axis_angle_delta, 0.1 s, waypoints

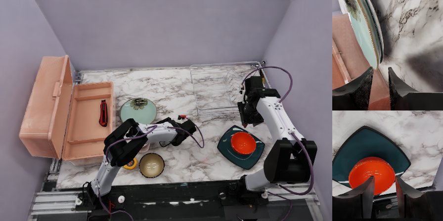R 278 -357 137, 25 -19 -95, 1 -98 20, 34. L 325 85 46, 72 45 -53, -45 -28 -85, 26. Camera -154 17 924, 55 -1 -84, -3 -100 -1

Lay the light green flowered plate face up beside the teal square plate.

right position: -0.1 0.0 0.1; rotation: 0.27 -0.80 0.54 0.2; gripper: 3.4
left position: 0.1 0.1 0.1; rotation: 0.60 0.25 0.76 0.4; gripper: 2.6
